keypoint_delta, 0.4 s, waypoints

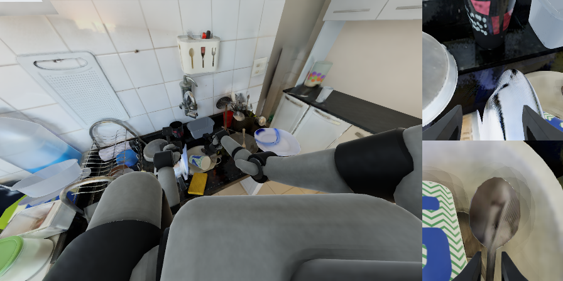R -51 646 508, -48 85 21, 75 28 59, 15. L -219 482 440, -13 57 81, 99 -1 16, 45. Base. Camera 609, -3 72 70, 100 4 0

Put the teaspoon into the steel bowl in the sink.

R500495504491497497508502510 L500500500505500501496500499 B500500500
